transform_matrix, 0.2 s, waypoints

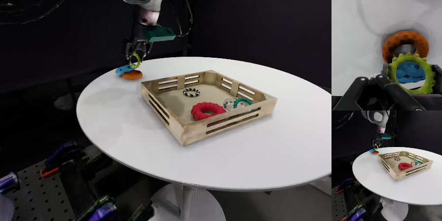R 551 300 72, -12 36 -93, -99 -15 7, 67. Camera 177 -329 267, 56 64 -52, 75 -66 -1
matrix: 0.118 -0.986 -0.122 0.551 -0.921 -0.154 0.359 0.300 -0.372 0.070 -0.925 0.072; gripper: 0.067

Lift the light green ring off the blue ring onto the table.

matrix: 0.024 -0.990 -0.137 0.523 -0.990 -0.042 0.134 0.285 -0.138 0.133 -0.981 0.085; gripper: 0.027
